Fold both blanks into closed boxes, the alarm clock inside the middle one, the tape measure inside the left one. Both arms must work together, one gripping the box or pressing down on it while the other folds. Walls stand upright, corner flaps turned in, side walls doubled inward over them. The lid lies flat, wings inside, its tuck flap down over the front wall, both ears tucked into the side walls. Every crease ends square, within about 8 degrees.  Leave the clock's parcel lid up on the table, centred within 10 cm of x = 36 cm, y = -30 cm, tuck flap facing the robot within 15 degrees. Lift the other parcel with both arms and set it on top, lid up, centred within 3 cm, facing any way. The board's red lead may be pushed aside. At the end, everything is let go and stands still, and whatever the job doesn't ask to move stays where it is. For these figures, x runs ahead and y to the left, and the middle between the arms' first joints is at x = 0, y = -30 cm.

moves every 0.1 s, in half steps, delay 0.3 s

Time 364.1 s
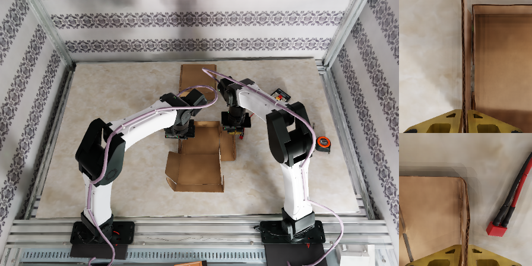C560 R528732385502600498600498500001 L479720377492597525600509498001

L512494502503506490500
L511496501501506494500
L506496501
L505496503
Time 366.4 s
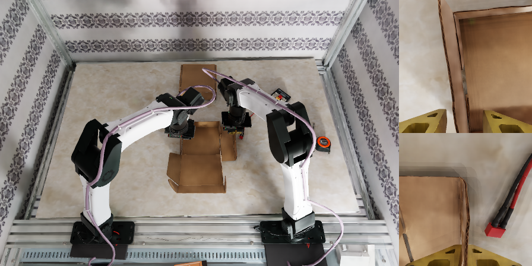C560 R528732385502600498600498502001 L481719377500597525599503489023

R500500500500506500499 L495470502499484497516
R500500500500506500499 L496434503501486498516
L484422500500490500540
L461432488496492503537
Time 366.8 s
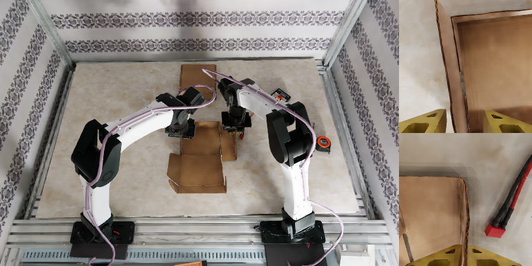C560 R528732385502600498600498503001 L482718378501597526599502490027

L431474477489492508522
L417504476487492511500
L421524478485496510500
L437536473485500510500
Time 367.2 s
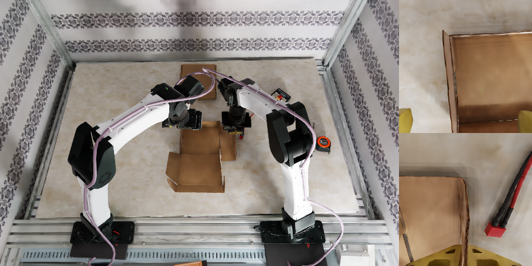C560 R528732385502600498600498500001 L482705380505595531600497493075

L449532477486502509500
L457526479489502508500
L458522482490502506500
L461520484491502504500
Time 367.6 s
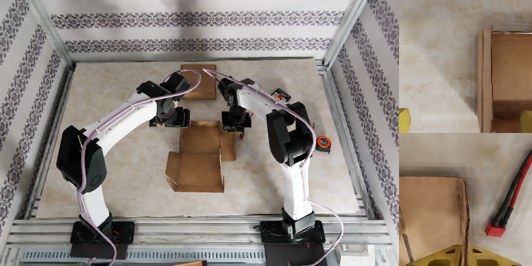C560 R528732385502600498600498500001 L473705380502596529600499496075

L466522484491502504500
L469522486491500504500
L471522487492500502500
L475522487494500503500
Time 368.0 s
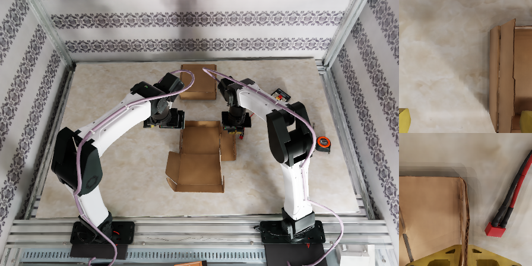C560 R528732385502600498600498500001 L468705379501596528600500495075

L483520489494500503500
L492518489494500503500
L494518490495500502500
L494518490495500502500
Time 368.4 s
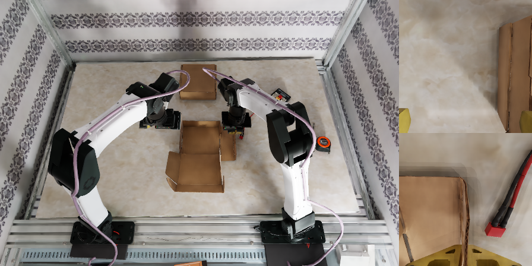C560 R528732385502600498600498500001 L465706379501596527600501495075

L494518490495500502500
L494520490495500502500
L496518491495500502500
L495516493
L496510495
L496508498
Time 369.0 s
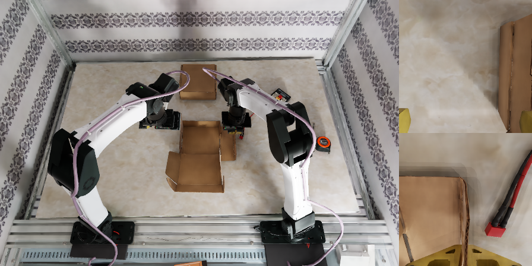C560 R528732385502600498600498500001 L465706378500596527600501495075

L498506499
hold
hold
L496530498
